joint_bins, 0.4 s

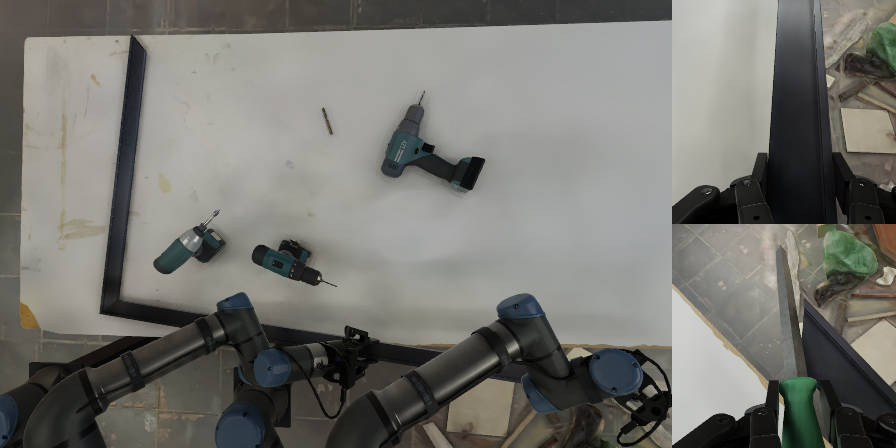R joints -153 -133 -64 -54 61 68, 144 -1165 170, -31 -47 -83, -70 70 -13, 30. L joints -156 -143 -71 -13 69 19, 164 -616 88, -6 -73 -68, -100 8 0, 45. Camera 483 -608 1199, 0 8 -100, 0 -100 -8

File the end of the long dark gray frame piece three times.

126 122 137 127 129 125 0 128 128 128 128 128 128 16
